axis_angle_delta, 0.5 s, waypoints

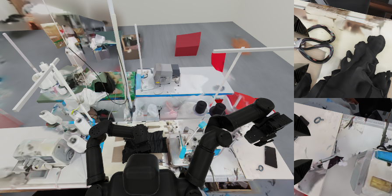R 229 -669 366, 6 -16 -99, 95 30 1, 42. L 214 -6 111, 0 -4 -100, 97 24 -1, 46. Camera -52 -39 1123, 66 0 -75, -4 -100 -3

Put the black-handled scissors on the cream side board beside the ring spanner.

right position: 0.0 0.0 0.0; rotation: -0.26 -0.37 0.89 0.6; gripper: 4.2
left position: 1.9 1.5 3.6; rotation: -0.23 -0.90 0.36 0.8; gripper: 4.8
